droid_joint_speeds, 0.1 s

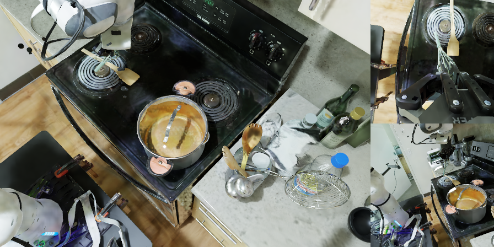R joints 9 -9 -4 -129 22 120 78, 492 115 299, 0 35 -94, 100 8 3, 15. Camera 208 -416 936, 34 29 -89, 66 -75 1

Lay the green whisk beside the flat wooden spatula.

[0.07, 0.15, 0.03, -0.05, 0.33, 0.13, -0.11, 1.00]
